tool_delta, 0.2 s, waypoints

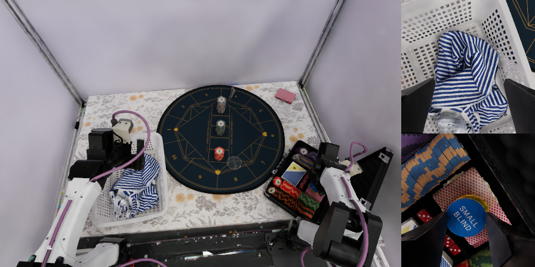R 438 884 327, 52 84 16, 28 1 -96, 49. L -265 745 384, 16 71 69, 98 -3 -19, 88. Camera 930, -2 84 54, 100 2 0

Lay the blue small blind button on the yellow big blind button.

R501502500499500500488 L500500500500500500501
